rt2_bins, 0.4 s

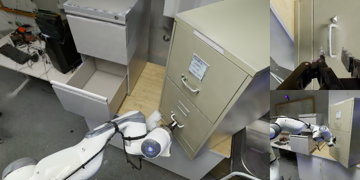R 593 -319 277, 73 -9 -68, 60 -39 70, 28. Camera 107 -351 1113, 57 29 -77, 45 -89 0

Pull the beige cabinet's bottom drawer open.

0 153 129 115 107 165 95 179
